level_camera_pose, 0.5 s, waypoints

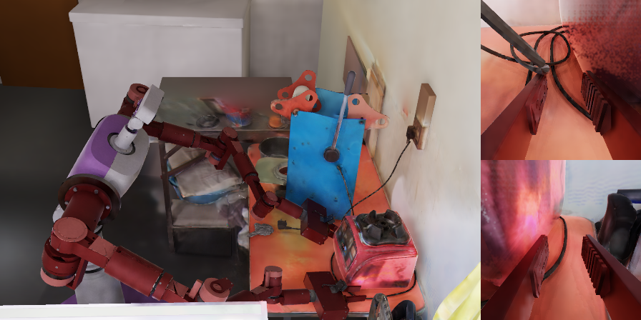R 375 1292 1142, 96 18 22, 23 0 -97, 31. L 358 1285 1402, 86 50 -9, -10 -1 -99, 31. Base. Camera 1332, 0 56 83, 100 0 0
R594823535596518522523500403031 L590821600586550491490499401031 B500500500

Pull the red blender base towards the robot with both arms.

R597823537596518522522500402030 L593821599586550491490500400031 B500500501
